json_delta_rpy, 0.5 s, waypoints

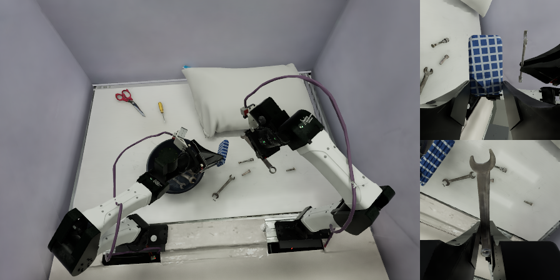R 215 -128 261, 33 21 -92, 53 -85 0, 14. L 226 15 197, 53 -82 -21, -7 -29 95, 51. Camera -111 41 969, 47 -1 -88, -3 -100 -1

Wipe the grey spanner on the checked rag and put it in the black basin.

{"right": {"position": {"x": 5.6, "y": 47.3, "z": -10.3}, "rotation": {"roll": -0.3, "pitch": 0.5, "yaw": 3.6}, "grip": 0.00}, "left": {"position": {"x": 33.2, "y": 71.1, "z": -4.6}, "rotation": {"roll": 1.0, "pitch": 0.6, "yaw": 12.5}, "grip": 0.14}}
